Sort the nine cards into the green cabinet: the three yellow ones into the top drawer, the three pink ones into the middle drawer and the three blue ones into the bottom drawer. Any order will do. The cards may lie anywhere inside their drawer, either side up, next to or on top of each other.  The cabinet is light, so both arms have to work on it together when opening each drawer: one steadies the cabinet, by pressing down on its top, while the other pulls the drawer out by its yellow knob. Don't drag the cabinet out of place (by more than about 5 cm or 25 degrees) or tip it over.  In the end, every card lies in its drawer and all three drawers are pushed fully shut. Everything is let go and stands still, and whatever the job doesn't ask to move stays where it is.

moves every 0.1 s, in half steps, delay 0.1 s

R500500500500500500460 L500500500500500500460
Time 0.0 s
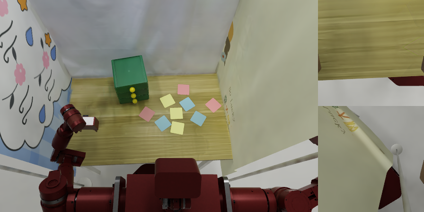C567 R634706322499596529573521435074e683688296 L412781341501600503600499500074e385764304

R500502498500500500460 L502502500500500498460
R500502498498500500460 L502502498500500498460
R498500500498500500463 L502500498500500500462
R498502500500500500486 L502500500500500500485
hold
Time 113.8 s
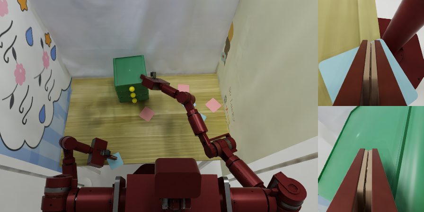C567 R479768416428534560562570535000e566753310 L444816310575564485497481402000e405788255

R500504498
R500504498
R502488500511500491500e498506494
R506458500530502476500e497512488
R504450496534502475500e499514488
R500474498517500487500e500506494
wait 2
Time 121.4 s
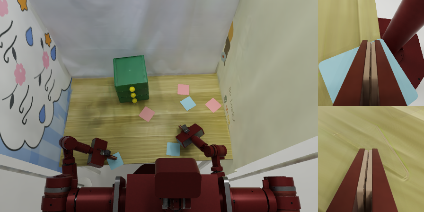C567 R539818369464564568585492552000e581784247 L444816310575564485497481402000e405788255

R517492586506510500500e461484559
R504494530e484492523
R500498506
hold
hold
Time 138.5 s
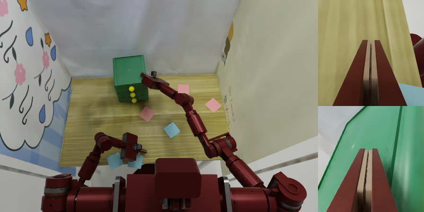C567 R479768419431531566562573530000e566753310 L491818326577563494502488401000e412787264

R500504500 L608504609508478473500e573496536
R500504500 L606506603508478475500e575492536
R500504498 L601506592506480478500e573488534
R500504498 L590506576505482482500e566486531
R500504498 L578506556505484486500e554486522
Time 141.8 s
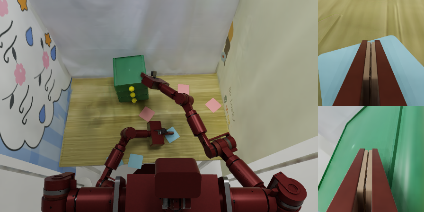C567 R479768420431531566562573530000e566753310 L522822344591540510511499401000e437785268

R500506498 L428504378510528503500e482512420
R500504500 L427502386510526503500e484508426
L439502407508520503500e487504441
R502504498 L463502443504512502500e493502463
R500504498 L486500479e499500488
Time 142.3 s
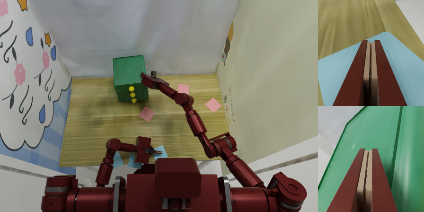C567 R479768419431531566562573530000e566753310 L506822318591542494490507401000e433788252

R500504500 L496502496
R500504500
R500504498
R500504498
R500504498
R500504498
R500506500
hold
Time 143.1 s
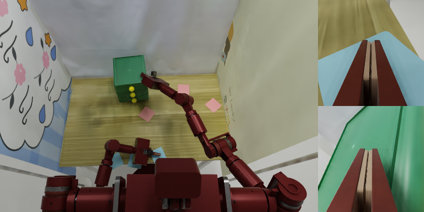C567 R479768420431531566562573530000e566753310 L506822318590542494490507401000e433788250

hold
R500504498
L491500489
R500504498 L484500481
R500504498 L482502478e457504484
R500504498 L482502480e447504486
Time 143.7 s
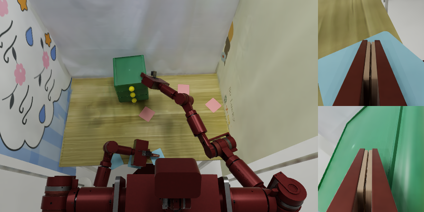C567 R479768419431531566562573530000e566753310 L503822314591542494490507401000e431788248

R500504500 L481504482
R500504500 L485502485
R500504498 L493502491
R500504498 Le484500503
R500504498 L500476500e480502504
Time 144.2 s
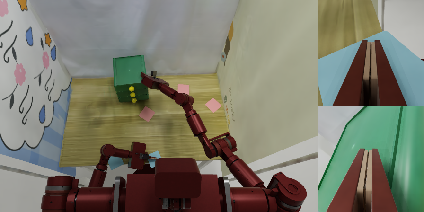C567 R479768420431531566562573530000e566753310 L501822312591542494490507401000e424788245

R500504498 L498452500
R500504500 L498454500500500500540
R500504500 L500464500500500500540
R500504498 L500482500500500500534e481500507
R500504498 L500496500500500500516e481500507
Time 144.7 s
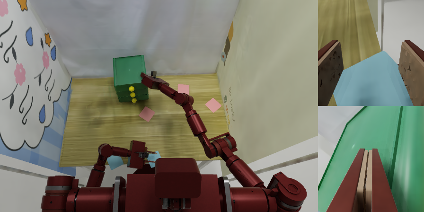C567 R479768420431531566562573530000e566753310 L501813311590542494490506401052e422788246

R502504500
R500504498
R500504498
R500504500
R500504500
R500504498
R500504498 L500500500500500500460
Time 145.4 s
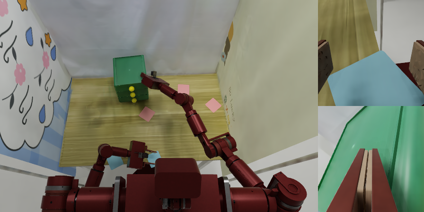C567 R479768419431531566562573530000e566753310 L500814311590543494490506401056e420788246

R502504500 L500500500500500500460
R500504498 L500500500500500500470
R500504498 L500500500500500500481
R500504500
R500504498
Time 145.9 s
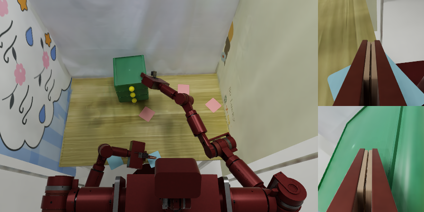C567 R479768419431531566562573530000e566753310 L500814311590543494490506401000e420788246

R500504498
R500504500
R500504498
R500504498
R500504500
R500504500
R500504498
R500506498
R500504500
L503500508e497500508
R500504498 L512500527500498498500e488502525
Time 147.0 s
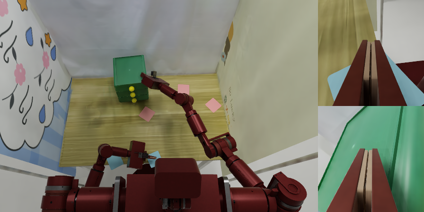C567 R479768420431531566562573530000e566753310 L500813311590543493490506401000e419788249

R500504498 L520500554498492494500e476502546
R500504498 L522502580497488492500e469500564
R500504498 L518506604495482492500e463496581
R500504498 L506512623493476493500e457488589
R500504498 L489518640490472497500e454482595
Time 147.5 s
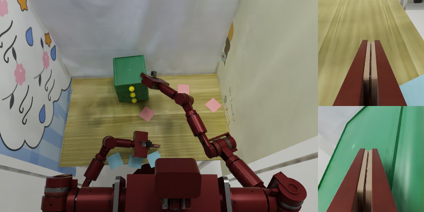C567 R479768419431531566562573530000e566753310 L505815335593536505505501400000e411787264

R500504500 L471518654492466499500e456474595
L451520659494462502500e457470585
R500504498 L435520653494462502500e462468575
R500504498 L431514637496464502500e467468564
R500504498 L439508605498472504500e474474546
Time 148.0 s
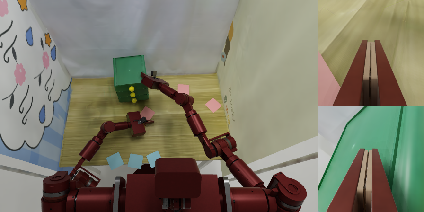C567 R479768419431531566562573530000e566753310 L492821375586538533538494408000e402781285

R500504500 L461502563500484502500e486484527
R500504500 L486498523500494500500e495494508
R500504498
R500504498
R500504498
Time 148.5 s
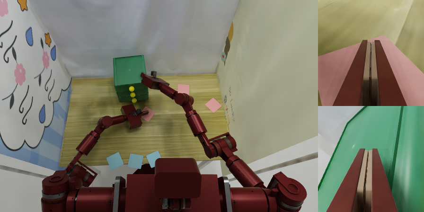C567 R479768419431531566562573530000e566753310 L487821383583539540545494411000e399778290

R500504500
R500504500
R500504498
R500504498
R500504498
R500504498 L504506502500498498500e506502500
R500504500 L515514507498496496500e518502503
R500504500 L519516508496496496500e522502506
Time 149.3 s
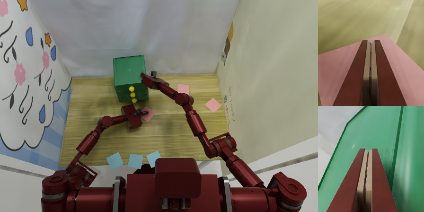C567 R479768419431531566562573530000e566753310 L488822384583538541547493412000e400778290

R500504498 L510508503e512502503
R500504498
R500504498
R500504498
R500504500
R500504500
R500504498
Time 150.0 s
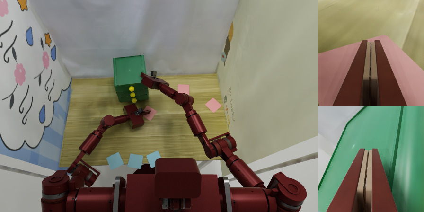C567 R479768420431531566562573530000e566753310 L490822385583537542547492412000e400778290

R500504498
R500504500
R500504498 L491502485502504502500e489502491
R500504498 L464502445501518508500e460502475
R500504498 L434502396501532514500e427500454
R500504500 L411504362500540520500e409494438
R500506498 L402506350500542524500e409488434
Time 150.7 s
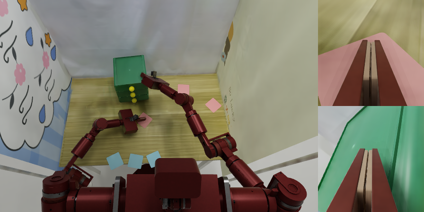C567 R479768419431531566562573530000e566753310 L478822365586545523527497404000e391777284

R500504498 L411506366500536522500e422484444
L441504415499524514500e451486464
R500504500 L477502468500510506500e483494487
R500504500 L497502494
R500504498
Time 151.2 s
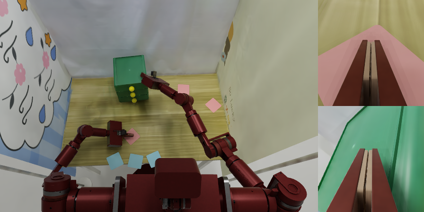C567 R479768420431531566562573530000e566753310 L465823346584554507509499400000e378775274

R500504498
R500504498
R500504498
R500504500
R500504500
R500504498
R500504498 L498476498
R500504498 L498450498
R502504498 L500454500500500500540
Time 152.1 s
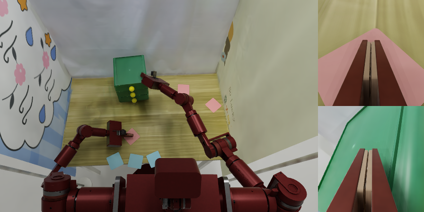C567 R479768419431531566562573530000e566753310 L465818345584554507509498400000e377774274

R500504500 L500464502500500500540
R500504500 L498482502500500500534
R500504498 L498496500502500500516
R500504498
R500504500
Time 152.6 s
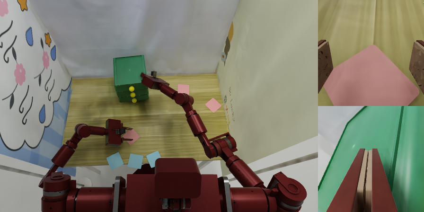C567 R479768419431531566562573530000e566753310 L465813345584554507509499400056e376774274

R500506498
R500504498
R500504498
R500504500
R500504500 L508498505500496498500e504504498
R500504498 L527492518505490488500e517514489
R500504498 L543486536510482479500e534526477
R500504498 L552480548512470471500e549536464
R500504498 L551476558513460467500e560540451
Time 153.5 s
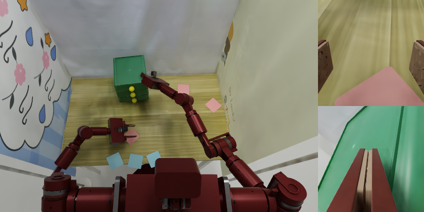C567 R479768419431531566562573530000e566753310 L473810353588541523524504403056e382778269

R500504498 L535480565511454467500e571540444
R500504500 L513490565509446469500e575536436
R500504500 L491506559504442472500e578528430
R500504498 L470522546500442478500e576520430
R500504498 L455534530497446484500e570514433
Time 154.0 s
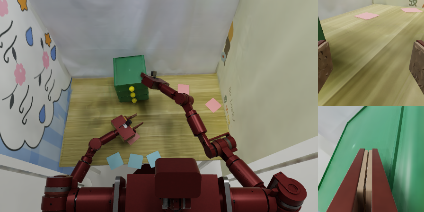C567 R479768419431531566562573530000e566753310 L474809370572515568569499428056e400786254

R500506500 L453540516495454490500e561506443
R500504500 L459536505493464493500e546502456
R500504498 L476524500494478498500e526500474
R500506498 L492510497498492498500e511500491
R500504498
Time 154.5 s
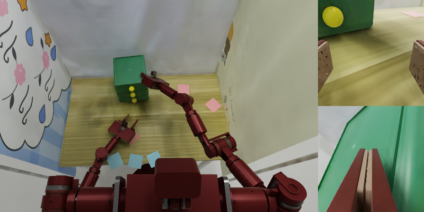C567 R479768420431531566562573530000e566753310 L465816372551514585586493450056e411788243

hold
R500504498
R500504498
R500504500
R500504500
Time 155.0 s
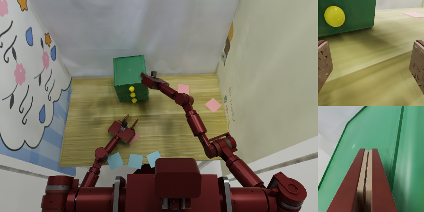C567 R479768419431531566562573530000e566753310 L465816372551514585586493450056e412788243

R500504498
R500504498
R500504498 L499500508500496502500e502500504
R500504498 L498496528502486502500e523502510
R500504500 L496494548506474502500e551504518
R500504500 L497494558506464502500e572502524
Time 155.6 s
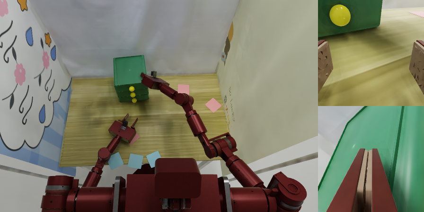C567 R479768419431531566562573530000e566753310 L464816377541514590591494459056e418788245

R500504498 L499492558504458502500e586498527
R500504498 L504490548502456504500e588492527
R500504498 L509492535498460504500e586488525
R500504498 L512492523496466504500e578484522
R500506498 L511494513496474504500e561484517
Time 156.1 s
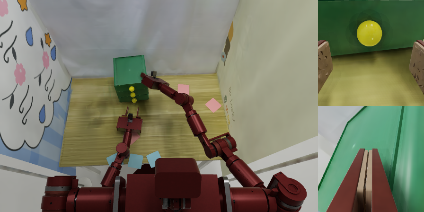C567 R479768419431531566562573530000e566753310 L465815389504515599600499496056e437786250

R500504500 L510494505498484502500e535490511
R500504500 L504496502e512496503
R500504498 L502500500
R500504498
R500504498
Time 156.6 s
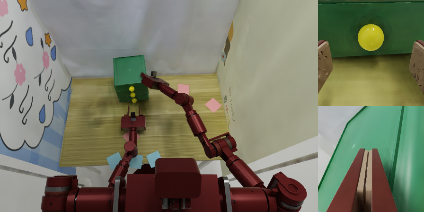C567 R479768419431531566562573530000e566753310 L466814389496516599600500504056e444785252

R500504500
R500504500
R500504498
R502504498
R500504498
R500504500 L501504518e499500518
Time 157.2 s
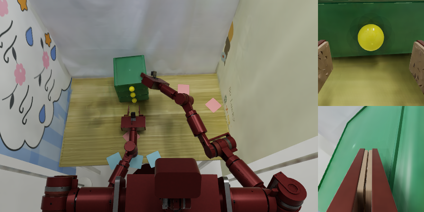C567 R479768419431531566562573530000e566753310 L466814389496516599600500504056e444785255

R500504500 L502514554e491502559
L497516580e485498589
R500504498 L492506568e488496573
R500504498 L493498532e495498532
R500504498 L499498508
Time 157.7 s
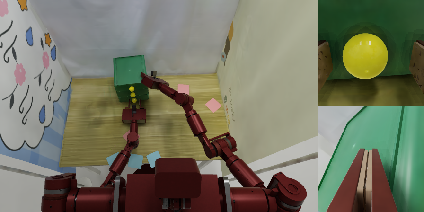C567 R479768419431531566562573530000e566753310 L466817403497515599600500503056e442784267

R500504498
R500504500
R500504500
R500504498
R500504498
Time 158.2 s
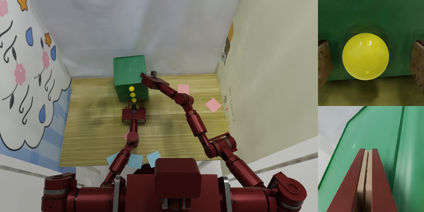C567 R479768419431531566562573530000e566753310 L466817403497515599600500503056e442784268

R500504498
R500504500
R500504500 L500500500500500500460
R500504498 L500500500500500500460
R500504498 L498500498500500500470
R500504498 L500500498500502500471
R500504498 L502500500500500500471
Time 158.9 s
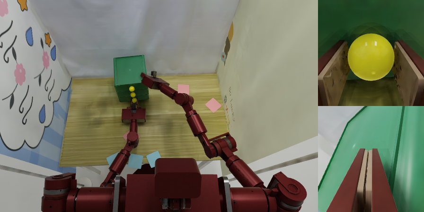C567 R479768420431531566562573530000e566753310 L465817403496515599600500503030e442784268

R500504498
R500504498
R500504500
R500504500
R500504498
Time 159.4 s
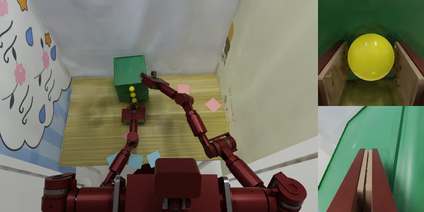C567 R479768420431531566562573530000e566753310 L465817403496515599600500504030e442784267

R500504498
R500504498
R500504498
R500504498 L501500488
R500504500 L504500476
R500504500 L506502472
R500504498 L506500472e473508484
R500504498 L506500472e465510487
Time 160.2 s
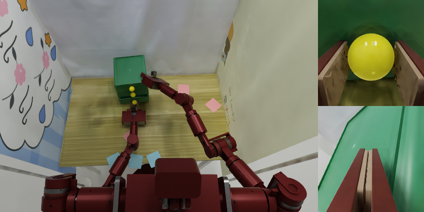C567 R479768420431531566562573530000e566753310 L466817397495515599600500505030e442785263

R500504498 L504504472
R500504498 L504500472
R500504498 L503500482
R500504500 L505500482e470506500
R498504500 L506500476e464506497
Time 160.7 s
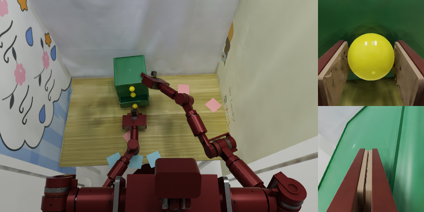C567 R480768420431531566562573530000e566753310 L467817391495516599600500505030e437786259

R500504498 L504502474
R500504498 L506500472
R498504498 L506500472
R500504498 L506500472e475504492
R500504498 L506500472e468504495
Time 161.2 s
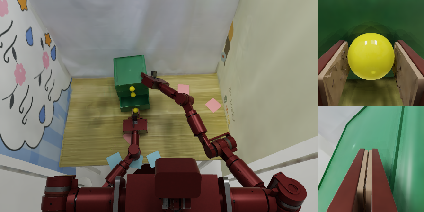C567 R480768420431531566562572530000e566753310 L469817384495516599600500505030e433787256

R498504498 L503502484
R500504498 L505500482
R500504498 L506500476
R500504498 L506500472e481502492
R498504498 L506500472e476502494
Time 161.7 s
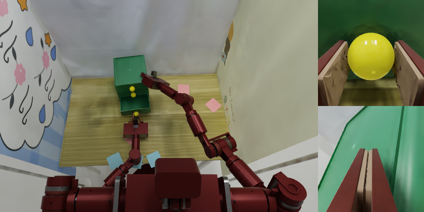C567 R480768420431531566562572530000e566753310 L470817378495515599600500505030e430787253

R498504498 L506500474
R500504498 L508500473
R500504498 L508500473
R500506498 L505500482e484502499
R498504498 L502500494500502502521e483502507
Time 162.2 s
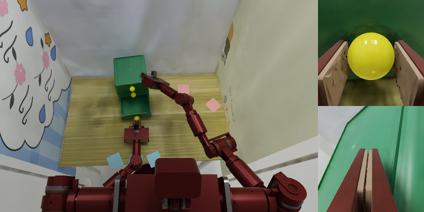C567 R480768420432531566562573530000e566753310 L471817371495515599600500505030e427787250

R498504498 L502500500500502502521
R500504498 L502498500500500500510
R500504500
R498504498
R500504498
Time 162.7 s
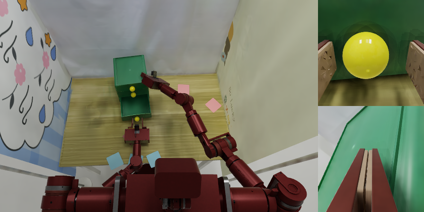C567 R479768420431531566562573530000e566753310 L472817371496516599600501504050e425787249

R500506498 L504472478
R498504498 L510444457
R500504498 L495440437498504506500
R500506498 L478438426497506516500e456492430
R498504498 L484470455497502510500e469494463
